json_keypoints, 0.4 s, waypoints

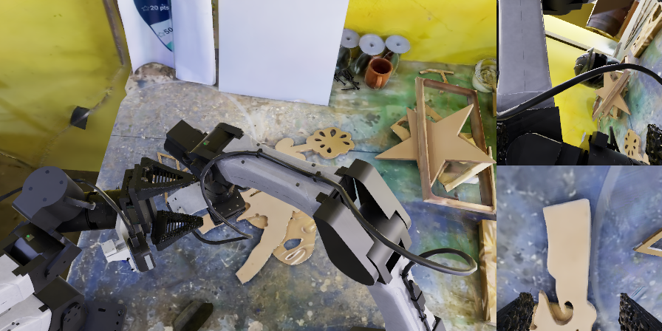R 240 59 59, 5 7 -100, 82 56 8, 58. L 151 75 277, 18 -98 2, -31 -8 -95, 93. Camera -79 -32 834, 47 4 -88, 9 -100 0
{"right": {"points": [234.1, 51.0, 178.7, 208.0, 36.9, 56.0, 272.2, 80.9, 62.1]}, "left": {"points": [130.3, 192.8, 274.5, 133.8, 70.2, 223.9, 169.1, 79.1, 331.0]}}

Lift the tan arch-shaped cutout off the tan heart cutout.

{"right": {"points": [232.8, 59.0, 155.2, 203.1, 40.5, 34.0, 268.0, 84.1, 36.6]}, "left": {"points": [130.0, 192.6, 274.5, 133.5, 70.0, 223.4, 169.1, 79.1, 331.4]}}
